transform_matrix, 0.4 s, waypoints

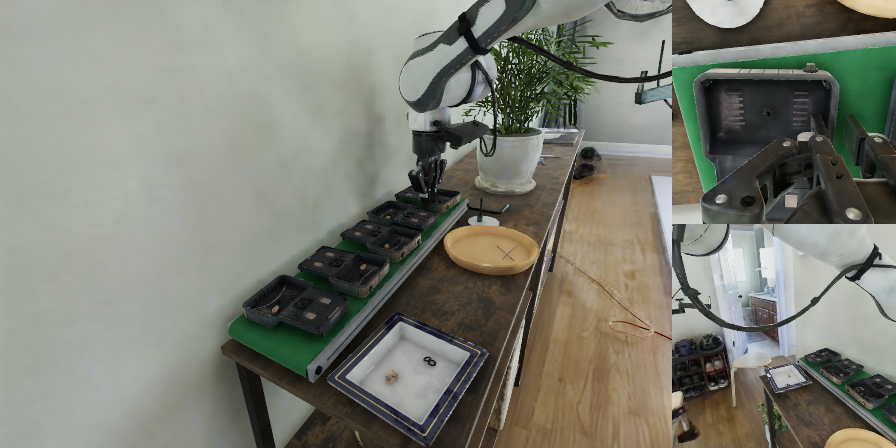R 682 -302 68, -1 0 -100, 11 99 0, 20. Camera 380 463 390, 55 -73 -42, -82 -57 -7
matrix: -0.993 0.115 -0.011 0.682 0.115 0.993 0.001 -0.302 0.011 0.000 -1.000 0.068; gripper: 0.020

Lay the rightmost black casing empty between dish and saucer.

matrix: -0.993 0.114 -0.004 0.684 0.114 0.993 -0.002 -0.304 0.004 -0.002 -1.000 0.065
